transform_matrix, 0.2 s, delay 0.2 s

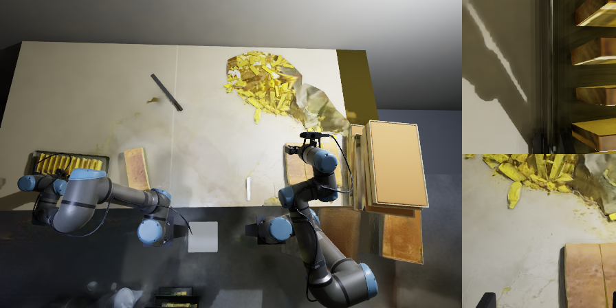R 367 -383 430, 49 0 -87, 0 -100 0, 88. L 300 864 16, 26 -2 -97, 96 -8 26, 16. Camera -4 1 1566, 28 -6 -96, -2 -100 6
right matrix: 0.874 -0.001 0.486 0.367 -0.003 -1.000 0.003 -0.383 0.486 -0.004 -0.874 0.430; gripper: 0.088
left matrix: 0.088 0.961 0.261 0.300 0.996 -0.085 -0.024 0.864 -0.001 0.262 -0.965 0.016; gripper: 0.016

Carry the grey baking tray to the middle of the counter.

left matrix: 0.088 0.961 0.261 0.299 0.996 -0.087 -0.014 0.865 0.009 0.262 -0.965 0.021; gripper: 0.000
